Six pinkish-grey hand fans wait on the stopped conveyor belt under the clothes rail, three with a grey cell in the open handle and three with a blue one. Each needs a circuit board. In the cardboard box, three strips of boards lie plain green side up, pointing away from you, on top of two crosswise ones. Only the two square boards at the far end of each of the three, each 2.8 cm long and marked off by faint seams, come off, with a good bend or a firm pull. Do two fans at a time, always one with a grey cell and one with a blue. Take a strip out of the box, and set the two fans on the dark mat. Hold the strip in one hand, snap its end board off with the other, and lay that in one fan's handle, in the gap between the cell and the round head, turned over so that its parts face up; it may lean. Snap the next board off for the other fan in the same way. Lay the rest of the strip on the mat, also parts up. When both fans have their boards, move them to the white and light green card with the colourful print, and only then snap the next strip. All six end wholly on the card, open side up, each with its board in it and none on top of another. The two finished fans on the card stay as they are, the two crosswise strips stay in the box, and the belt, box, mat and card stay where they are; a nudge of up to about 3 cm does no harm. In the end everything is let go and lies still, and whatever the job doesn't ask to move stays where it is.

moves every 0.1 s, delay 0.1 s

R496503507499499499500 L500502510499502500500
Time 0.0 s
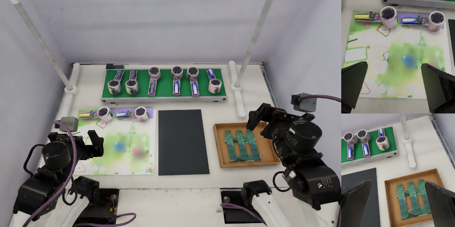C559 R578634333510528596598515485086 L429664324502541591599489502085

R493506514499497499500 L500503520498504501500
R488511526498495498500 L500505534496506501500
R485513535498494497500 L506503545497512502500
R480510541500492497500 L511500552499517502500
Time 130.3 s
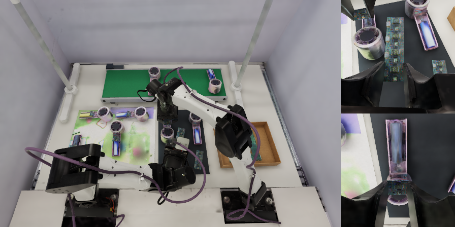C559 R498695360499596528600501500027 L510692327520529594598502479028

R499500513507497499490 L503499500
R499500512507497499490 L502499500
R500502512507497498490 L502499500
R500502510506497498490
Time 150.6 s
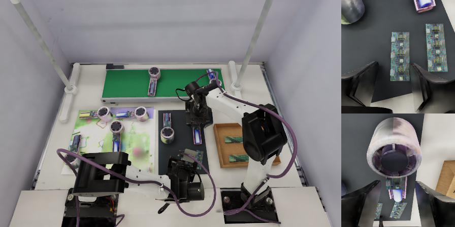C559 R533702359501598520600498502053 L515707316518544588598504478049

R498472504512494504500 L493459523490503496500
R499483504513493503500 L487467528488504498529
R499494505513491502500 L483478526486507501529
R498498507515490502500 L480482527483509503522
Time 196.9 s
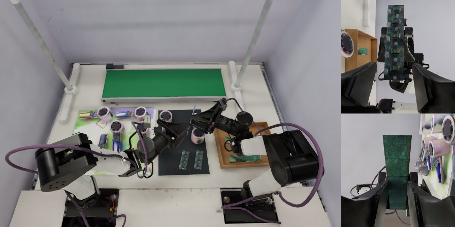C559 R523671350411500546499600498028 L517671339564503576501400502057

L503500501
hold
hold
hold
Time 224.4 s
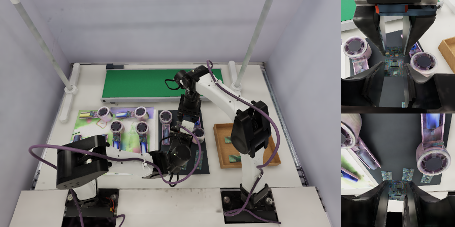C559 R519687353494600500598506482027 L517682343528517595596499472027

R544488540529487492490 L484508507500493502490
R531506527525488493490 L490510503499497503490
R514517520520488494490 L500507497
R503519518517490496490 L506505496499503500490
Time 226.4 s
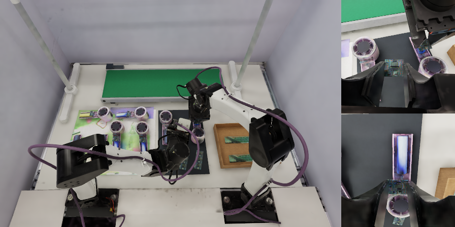C559 R532695364498593536600501502027 L513684346521517596598501478027

R501498502
hold
R501502499
hold
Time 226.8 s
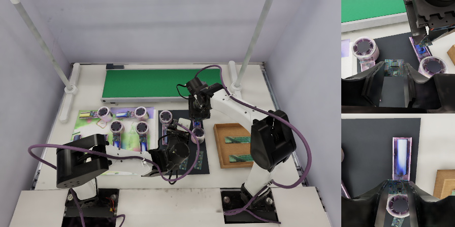C559 R532694365499593538600500503027 L513684346521517596598501478027

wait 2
R501505499
R501508499
R502513498
R502513499
R501513501
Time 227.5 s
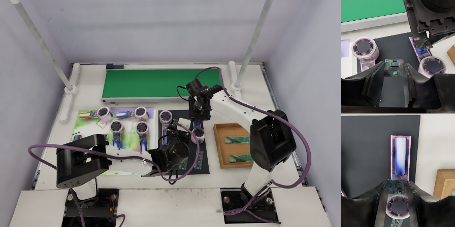C559 R533697363499593537600500503027 L513684346521517596598501478027

R501511502
R500507503
R500508502
R500508501
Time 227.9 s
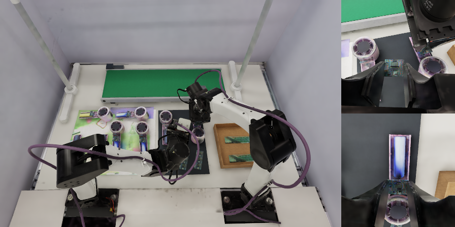C559 R533700363499593537600500503027 L513684346521517596598501478027

R500509500
R500508500
R500505501
R500504502
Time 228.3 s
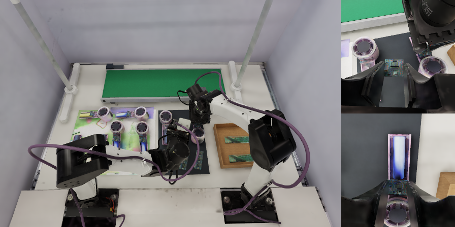C559 R533702363499593538600500503027 L513684346521517596598501478027

R500503501
R500503501
R500503500
R500503500
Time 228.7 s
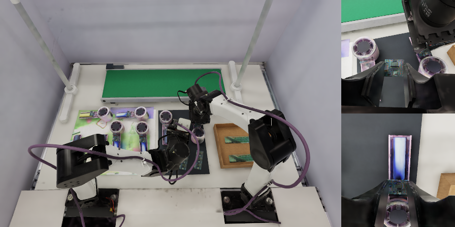C559 R533702363499592538600500503027 L513683346521517596598500478027

R500503500
R500502500
R500502500
R500502499
R500502499
R500502499
R500502500
R500502499
R500502499499500500514
R500502499499500500505
R500502500
R500502500
hold
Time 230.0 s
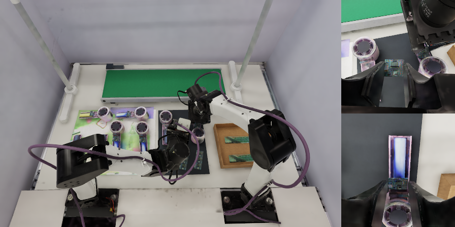C559 R533702363499593538600500503032 L513683346521517596598500478027

hold
hold
R499499500500500500522
R499499500500500500522
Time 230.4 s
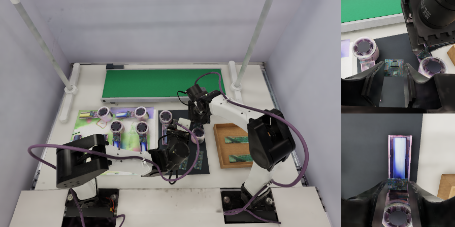C559 R533703363499593537600500503034 L513683346521517596598500478027

R500499500500500500517
hold
hold
hold
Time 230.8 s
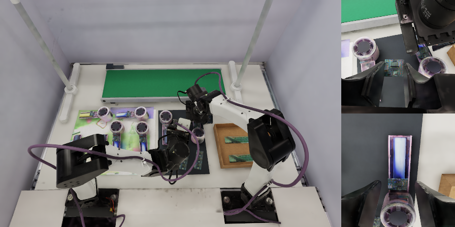C559 R533703363499593537600500503053 L513683346521517596598500478027

hold
R499496501 L493505503499496501490
R500494501 L487510506497493501490
R499486502 L476519511494487501490
R499479504 L467526514492483502490
R498476506 L466526516492482502490
R499470501506497502500 L468525514492483502490
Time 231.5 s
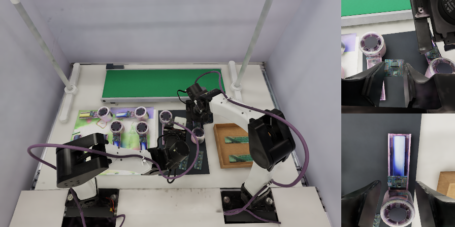C559 R533700363499593536600500503053 L508687348512521597599499488027

R502465493509495503500 L473524511493485503490
R504460483515491506525 L480521507494489503490
R505455474521488508525 L486517504496493504490
R504459470525486509519 L491515502497496505490
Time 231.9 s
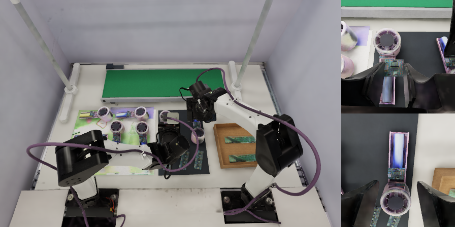C559 R535692359495590544600502508077 L501690352500526597600497501027

R499463471527484510500 L494512501498497505490
R495474484521488508500 L495511502498497505490
R495485488521488508500 L495511502498497505490
R494493490522488508500 L496509502498498504490
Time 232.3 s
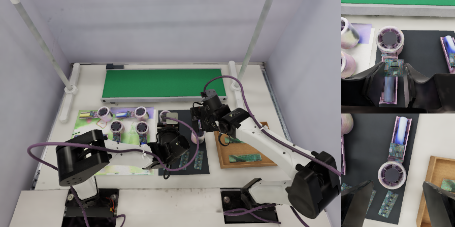C559 R537684350483580558598506520079 L500691351498527596600498502027

R495500490518490506500 L496505501499499503490
R493498493517491507500 L498501501
R489494503517492508500
R490501502516492508500
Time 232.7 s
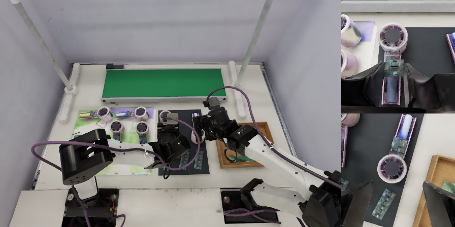C559 R538686345474570567595506530079 L499693352496528596600501504027

R492502499514493507500
R490497501514494507500
R489493504512495507500
R490493504511495506500
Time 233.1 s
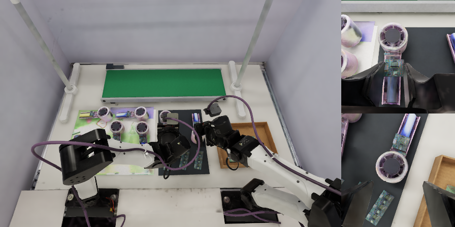C559 R538690343470565570594506535079 L499693352496528596600501504027

R491495503511495506500
R493497500511495506500
R493496500510496506500
R492492502508496505500
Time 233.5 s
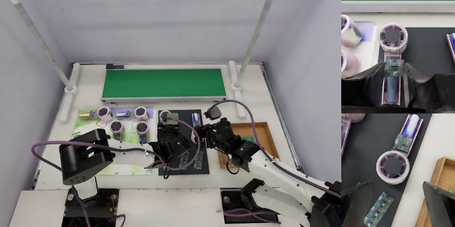C559 R538692342467561572592506538079 L499693352496528596600501504027

R491489504507497505500
R491489504506498504500
R492491504505498504500
R493491503505498504500
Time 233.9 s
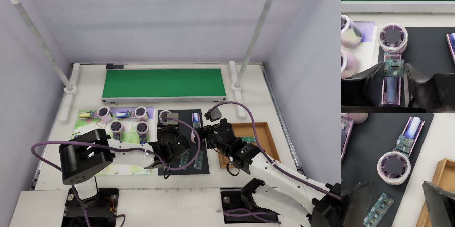C559 R537692342465559573592506539079 L499693352496528596600501504027

R495493503504499503500
R497495501503499502500
R498498500
hold
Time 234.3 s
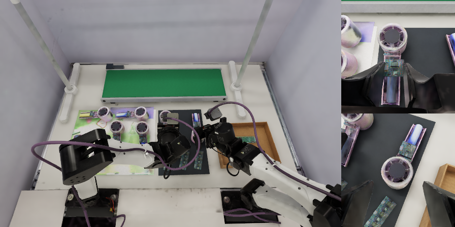C559 R536690343462554575591507541079 L499693352496528596600501504027

hold
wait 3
L499504502
L498507503
L496511506
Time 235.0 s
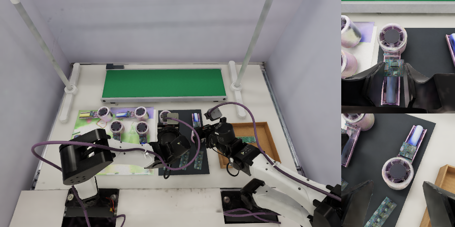C559 R536690343462554575591507541079 L500693352496527596600501504027

L495513506500502500490
L494515505
L494517503498503501490
L496516500497504501490
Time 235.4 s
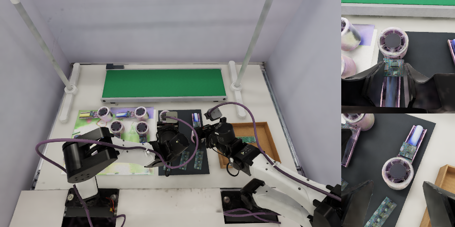C559 R536690343462554575591507541079 L498695355495525597600499506027

L498516500497504501490
L497517499497504501490
L497519500497504501490
L496518499497504502490
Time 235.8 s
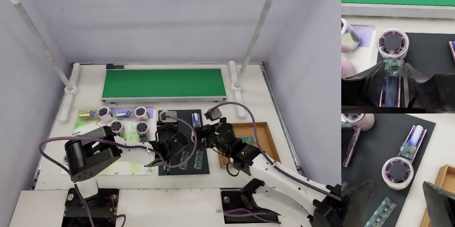C559 R536690343462554575591507541079 L499696357495525597600499505027

L497516498497504502490
L497513496497504501490
L498512496497504501490
L497512495496504502490
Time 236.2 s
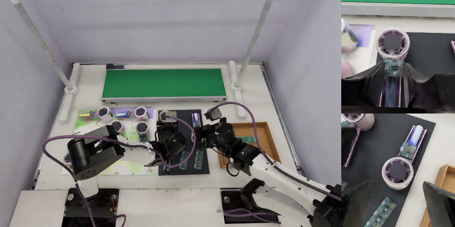C559 R536690343462554575591507541079 L499697357496525597600498505027

L497512495496503502490
L497511495497503502490
L498507497498502501490
L498504498
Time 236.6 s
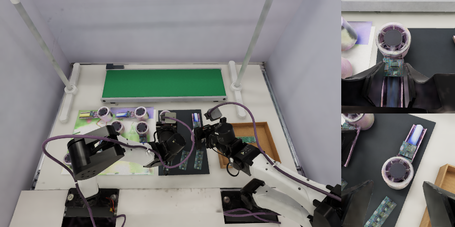C559 R536690343462554575591507541079 L498700356498527596600500502027

hold
hold
hold
hold
